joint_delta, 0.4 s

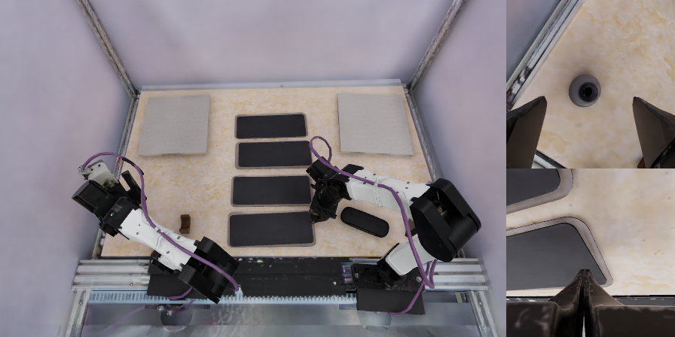R joints 43 88 48 -40 -4 60, 163 -95 41, 6 17 -98, -29 -94 -18, 0. L joints 64 42 35 -35 22 15, 150 484 148, 63 44 -64, 60 -80 5, 84. Camera -190 39 984, 48 7 -87, 7 -100 -4

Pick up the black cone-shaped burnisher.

R505502499520431489500 L518486499538529518501
